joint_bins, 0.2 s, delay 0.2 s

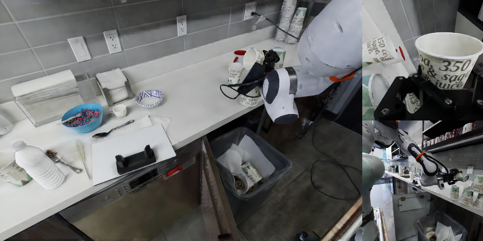R joints 64 36 -69 -135 -139 123 -63, 648 -174 213, 82 -55 17, -31 -17 93, 74. Camera 173 502 538, 66 -36 -66, -52 -85 -6

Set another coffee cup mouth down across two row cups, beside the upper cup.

134 151 120 131 133 141 62 218
